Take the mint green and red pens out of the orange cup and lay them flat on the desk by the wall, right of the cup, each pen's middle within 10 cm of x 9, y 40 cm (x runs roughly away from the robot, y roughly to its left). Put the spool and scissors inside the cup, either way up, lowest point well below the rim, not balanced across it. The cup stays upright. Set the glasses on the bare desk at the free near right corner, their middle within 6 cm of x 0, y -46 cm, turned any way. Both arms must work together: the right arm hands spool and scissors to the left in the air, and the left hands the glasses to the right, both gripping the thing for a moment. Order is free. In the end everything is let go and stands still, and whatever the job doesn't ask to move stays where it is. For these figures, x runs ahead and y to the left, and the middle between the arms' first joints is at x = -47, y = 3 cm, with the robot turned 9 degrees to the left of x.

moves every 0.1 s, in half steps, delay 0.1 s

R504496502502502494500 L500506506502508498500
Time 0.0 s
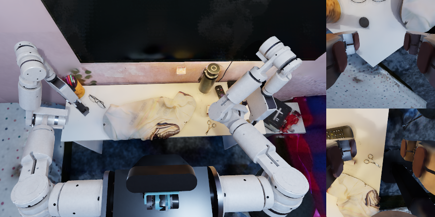C569 R606745337499600491509491401101e563702328 L386745349502600493578494437102e359702318

R508494508507502486500 L497512510502518498500
R513488517516504471500 L493524522504534496491e451490477
R519482521522506459500e468550460 L492536534508548494491e441492471
R521478523525506453493e478570453 L484542537510554497496
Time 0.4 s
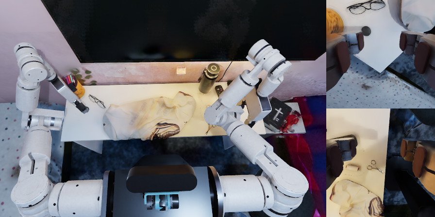C569 R607742339516599499505499400101e559707323 L386749355505600498561496421093e354702315

R527476525527508449493 L488546539510558495492
R521474527529506447506 L494546542508560492500
R515474525529504449500e513590443 L492546540508558492493
R507472524529500451500e539592452 L492546540510558493485
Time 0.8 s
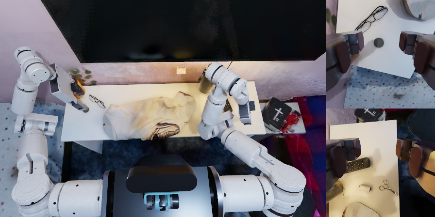C569 R612736344551584516500519402092e556723311 L385757365511599504519502402074e347704310

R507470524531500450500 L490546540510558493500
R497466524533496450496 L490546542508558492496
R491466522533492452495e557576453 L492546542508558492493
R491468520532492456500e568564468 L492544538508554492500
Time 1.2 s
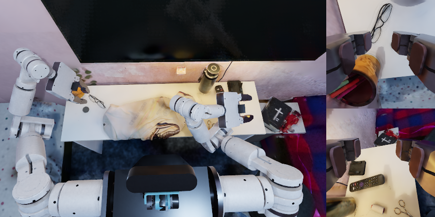C569 R612729349576555534511541409080e563739300 L384766376519598507474512404065e344706306

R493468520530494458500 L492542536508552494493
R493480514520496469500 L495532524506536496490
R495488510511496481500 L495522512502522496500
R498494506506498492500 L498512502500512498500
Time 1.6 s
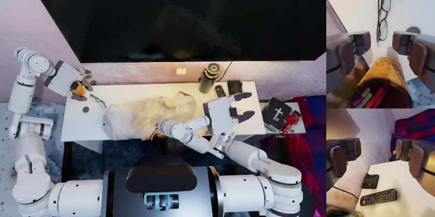C569 R611724351585530543523551417085e573748295 L383772382524597507449518416056e343706306

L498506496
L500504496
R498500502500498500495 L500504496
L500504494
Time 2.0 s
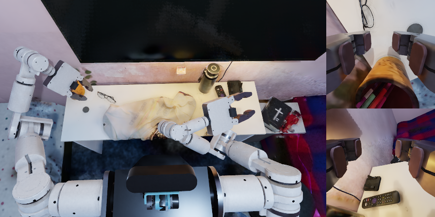C569 R611724352585529543524552418076e574749294 L383773382524597506448518416056e343706306

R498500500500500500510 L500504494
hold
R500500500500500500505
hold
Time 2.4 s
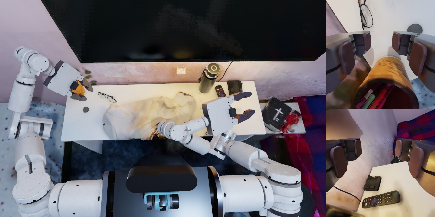C569 R611724352585529543524552418078e574749294 L383773382524597506448518416057e343706306

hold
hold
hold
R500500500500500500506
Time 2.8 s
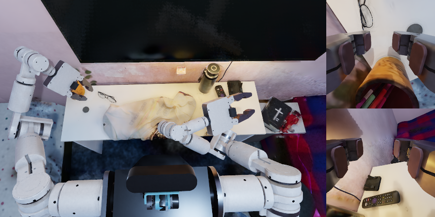C569 R611724352585529543524552418080e574749294 L383773382524597506448518416056e343706306

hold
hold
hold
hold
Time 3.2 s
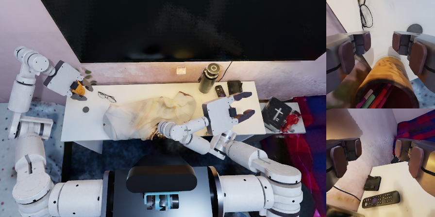C569 R611724352585529543524552418076e574749294 L383773382524597506448518416056e343706306

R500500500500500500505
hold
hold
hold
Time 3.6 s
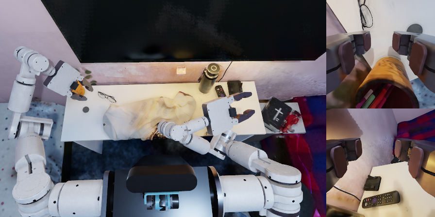C569 R611724352585529543524552418078e574749294 L383773382524597506448518416056e343706306

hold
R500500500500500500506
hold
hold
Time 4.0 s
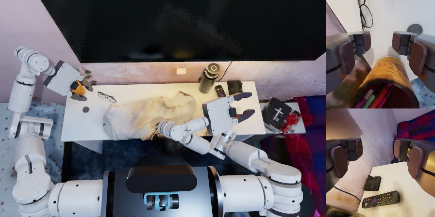C569 R611724352585529543524552418080e574749294 L383773382524597506448518416056e343706306

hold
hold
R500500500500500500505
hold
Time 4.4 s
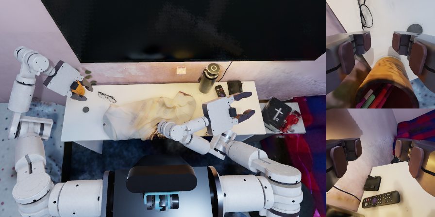C569 R611724352585529543524552418078e574749294 L383773382524597506448518416056e343706306

hold
R500500500500500500505
hold
R500500500500500500505
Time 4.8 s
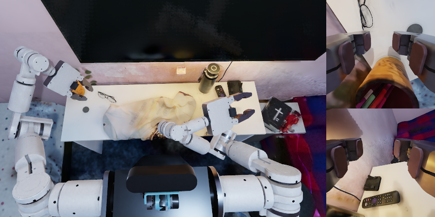C569 R611724352585529543524552418080e574749294 L383773382524597506448518416056e343706306

hold
hold
R500500500500500500505
hold
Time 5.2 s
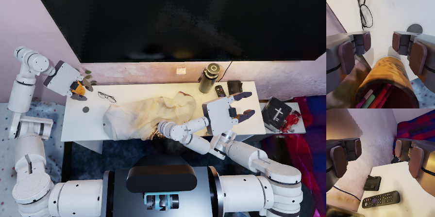C569 R611724352585529543524552418079e574749294 L383773382524597506448518416056e343706306

hold
hold
hold
R500500500500500500506
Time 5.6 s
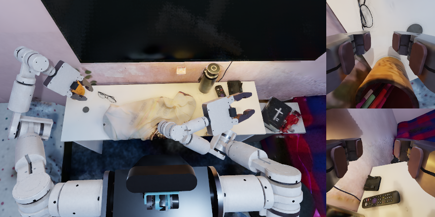C569 R611724352585529543524552418082e574749294 L383773382524597506448518416056e343706306

hold
hold
hold
hold
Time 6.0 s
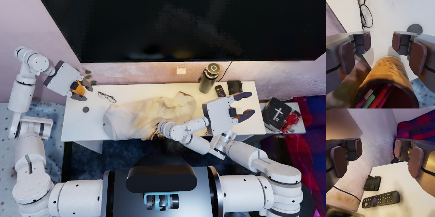C569 R611724352585529543524552418080e574749294 L383773382524597506448518416056e343706306

R500500500500500500505
hold
hold
hold
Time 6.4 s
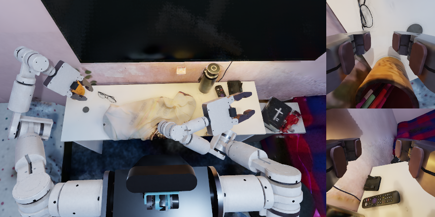C569 R611724352585529543524552418078e574749294 L383773382524597506448518416056e343706306

hold
R500500500500500500506
hold
hold
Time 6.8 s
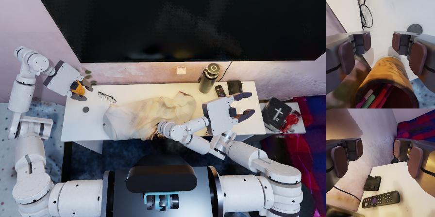C569 R611724352585529543524552418081e574749294 L383773382524597506448518416056e343706306

hold
hold
R500500500500500500506
hold
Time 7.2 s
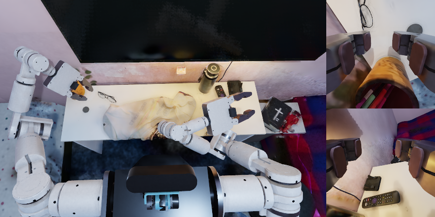C569 R611724352585529543524552418079e574749294 L383773382524597506448518416056e343706306

hold
hold
hold
R500500500500500500505
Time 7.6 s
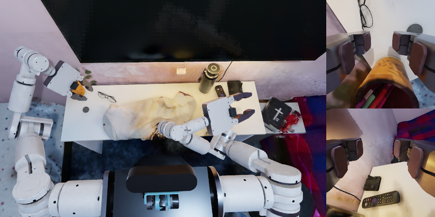C569 R611724352585529543524552418082e574749294 L383773382524597506448518416056e343706306

hold
hold
R500500500500500500505
hold
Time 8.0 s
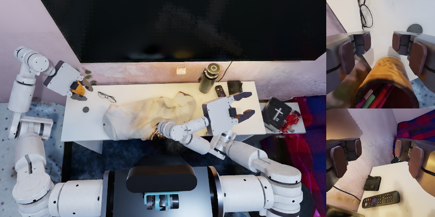C569 R611724352585529543524552418079e574749294 L383773382524597506448518416056e343706306

hold
hold
hold
hold
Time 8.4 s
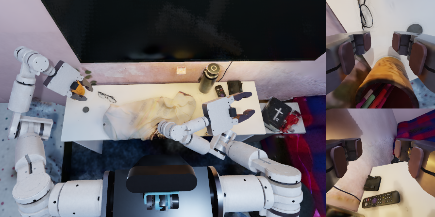C569 R611724352585529543524552418082e574749294 L383773382524597506448518416056e343706306

hold
R500500500500500500505
hold
hold
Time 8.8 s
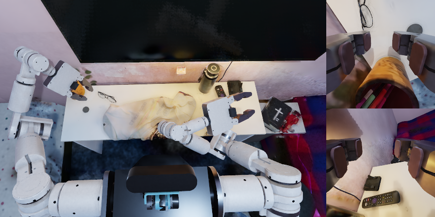C569 R611724352585529543524552418080e574749294 L383773382524597506448518416056e343706306

R500500500500500500505
hold
hold
hold
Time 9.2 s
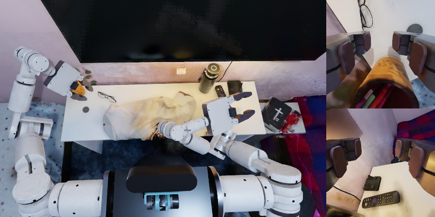C569 R611724352585529543524552418079e574749294 L383773382524597506448518416056e343706306

hold
R500500500500500500505
hold
hold
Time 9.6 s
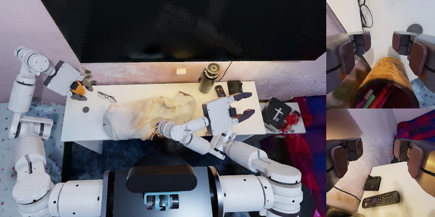C569 R611724352585529543524552418082e574749294 L383773382524597506448518416056e343706306

R494498502504496494500 L516500503500494500500
R488496503509492488500 L532502504500486500500
R476490507515486477500 L560504509500478500500
R465486510524480467495 L581504512500470500500
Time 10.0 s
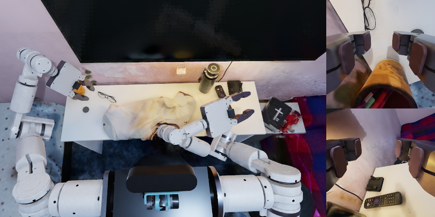C569 R608722353585518550533555423077e580753290 L389773383523597508458518411056e345708307

R457488512528474461495 L574514510500478500500
R455488512528472457500 L554526509500486500500
R451494509526468457494e603524475 L534548508500494500500
R450500507522466459500 L520564505
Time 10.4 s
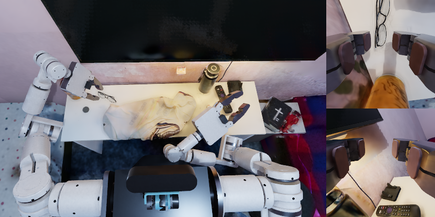C569 R598719355573482566563556446064e597759284 L401778386522597512469518407056e351713308

R446512503518460461500 L512554501
R442520501514456461500 L510540501
R442528499510456462496 L504520500500500500486
R444534497508454464491 L502506498500500500486
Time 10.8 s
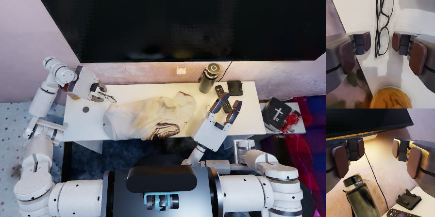C569 R584723356536456582591537480057e623758280 L403787386522597511469518407042e352718307

R450544491500454466500 L500500500500500500494
R455552488494454466500 L500500500500500500494
R461562484488452467492 L500500500500500500507
R467568480482452469493
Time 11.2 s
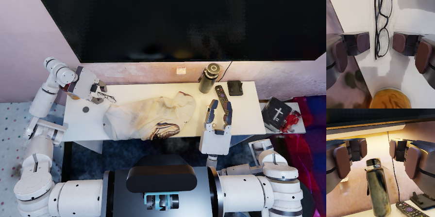C569 R574735353495457590598514513045e648747281 L403787386522597511469518407036e352718307

R475570477478456471507
R481572473474458471495
R494574468468462470500 L500486502
R504574464463466472500 L500470502498500498500
